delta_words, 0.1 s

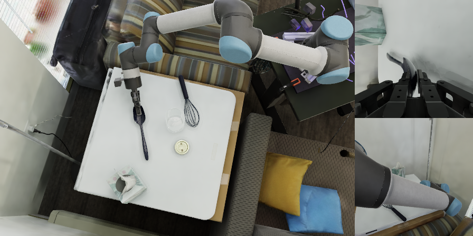R -171 1492 433, 16 51 -84, -10 86 50, 9. Camera 1525, 0 97 26, 100 0 0

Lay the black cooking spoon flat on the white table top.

R right 0 tipaway 0 open 15
